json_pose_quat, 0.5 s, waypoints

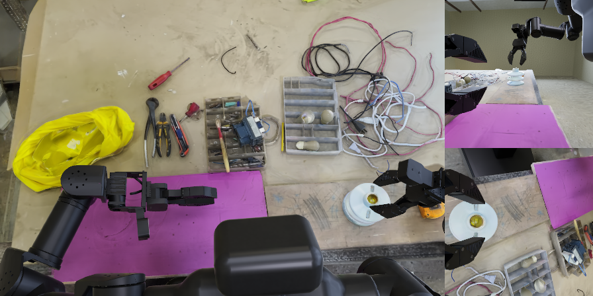R 264 -375 153, 15 43 -89, 94 -35 -1, 67. L 295 69 164, 0 -98 -18, 0 18 -98, 49. Camera -2 58 1188, 39 -2 -92, -8 -100 -1
{"right": {"position": [0.264, -0.375, 0.153], "rotation": [0.136, -0.798, -0.555, -0.189], "gripper": 0.067}, "left": {"position": [0.295, 0.069, 0.164], "rotation": [0.002, 0.002, 0.768, -0.640], "gripper": 0.049}}

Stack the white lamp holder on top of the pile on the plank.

{"right": {"position": [0.261, -0.390, 0.202], "rotation": [0.133, -0.796, -0.558, -0.193], "gripper": 0.085}, "left": {"position": [0.295, 0.069, 0.165], "rotation": [0.002, 0.001, 0.768, -0.641], "gripper": 0.050}}
